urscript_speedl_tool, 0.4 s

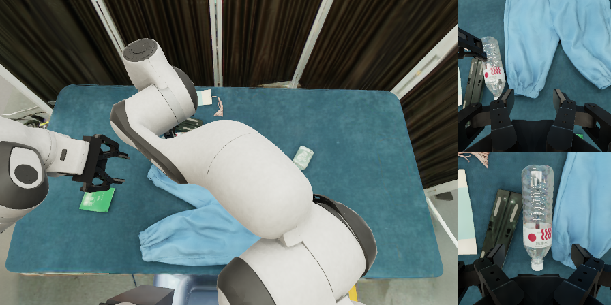R -168 713 364, 0 100 0, 11 0 -99, 85. L -274 626 196, 41 90 12, -14 19 -97, 51. Camera 865, 1 93 36, 100 -1 0

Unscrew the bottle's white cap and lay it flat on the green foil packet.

speedl(in_tool([-0.002, -0.001, 0.098, 0.00, 0.00, 0.00]), a=5) # right
rq_move(0) # right
speedl(in_tool([0.001, 0.002, 0.000, 0.00, 0.00, 0.00]), a=5) # left
rq_move(103) # left
